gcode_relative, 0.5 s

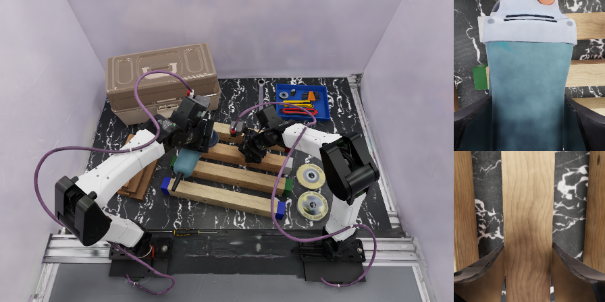R 330 -47 52, 14 62 -77, 97 -22 -1, 44. L 291 126 198, 58 -14 -80, -25 -97 -1, 58. Camera -179 11 947, 51 2 -86, 1 -100 -2

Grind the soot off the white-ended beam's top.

T1 G91 G1 X-1.5 Y-1.0 Z-0.4 A-0.2 B0.3 C0.0 S78.2
T2 G91 G1 X-0.3 Y-0.8 Z0.0 A0.0 B0.0 C0.0 S18.3
